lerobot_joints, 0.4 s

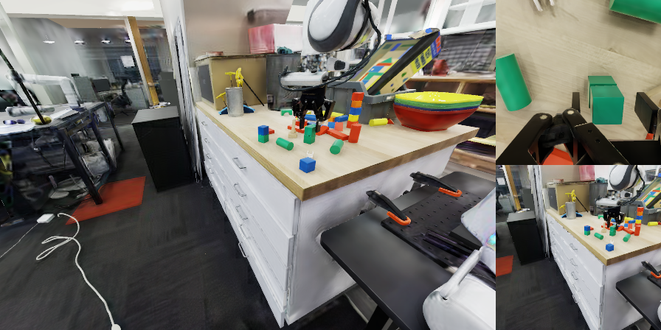R joints 4 2 8 -142 -1 145 84, 462 97 54, 0 0 -100, 95 30 0, 57. Camera -9 534 249, 81 -34 -47, -41 -91 -6
{"j1.pos": 4.4, "j2.pos": 1.8, "j3.pos": 7.5, "j4.pos": -142.4, "j5.pos": -1.4, "j6.pos": 144.8, "j7.pos": 84.3, "grip.pos": 65}

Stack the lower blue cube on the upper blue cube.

{"j1.pos": 4.7, "j2.pos": -2.8, "j3.pos": 7.8, "j4.pos": -139.4, "j5.pos": -0.3, "j6.pos": 137.0, "j7.pos": 84.1, "grip.pos": 65}
